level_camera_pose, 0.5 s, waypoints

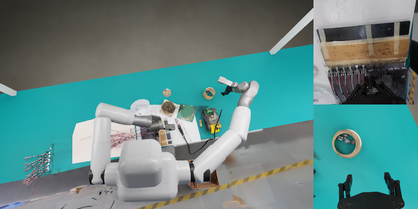R 515 1089 525, -12 89 43, 45 -34 83, 71. L -16 1191 204, 0 100 0, 16 0 -99, 5. Camera 1254, -1 94 34, 100 1 0
R629772381488589543545466583071 L496798301500600500516500401005

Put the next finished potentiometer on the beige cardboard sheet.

R629772381488589543545466583072 L448795310501600501516501401000
